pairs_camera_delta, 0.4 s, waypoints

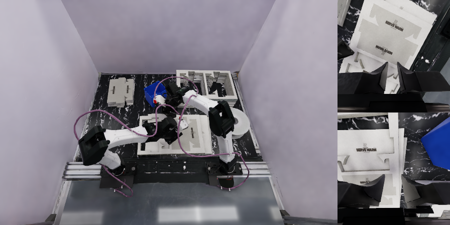R -4 8 1016, -54 46 71, 0 -84 54, 55. L 32 143 923, 58 12 80, 46 76 -45, 30. Camera 956, 2 -52 -85

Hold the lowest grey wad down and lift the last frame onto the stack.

R: position x=-18 y=-5 z=+2 rotation rx=+1.0 ry=-2.0 rz=+0.2 grip=-1 | L: position x=+3 y=+5 z=+4 rotation rx=-0.1 ry=-0.3 rz=-0.6 grip=+1
